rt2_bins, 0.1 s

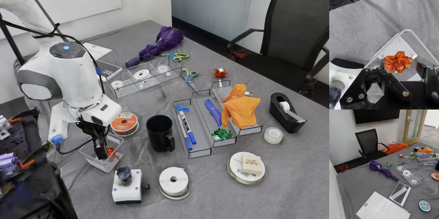R 343 -258 49, 0 0 -100, 32 95 0, 66. Camera 273 -745 601, 39 64 -66, 82 -57 -6

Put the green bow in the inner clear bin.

0 129 127 144 128 127 128 16
